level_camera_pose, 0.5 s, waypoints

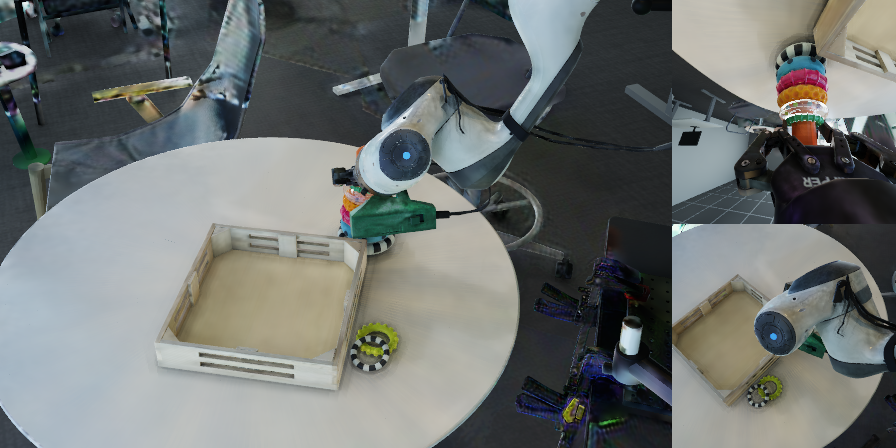R 50 813 1189, -11 64 76, -99 0 -14, 60. Camera 949, 0 61 79, 100 0 0
R513703547489564576401500486060

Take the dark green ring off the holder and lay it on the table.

R513681547489564576401500485048
